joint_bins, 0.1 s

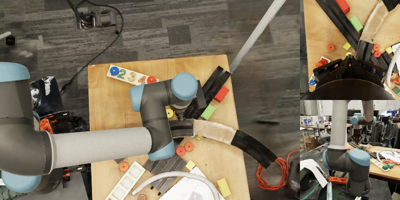R joints -181 -73 108 -124 -90 -2, 548 120 98, 0 0 -100, 1 -100 0, 1. Camera 394 -101 1181, 6 25 -97, 98 -22 0

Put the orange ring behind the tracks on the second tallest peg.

121 129 128 127 128 110 1
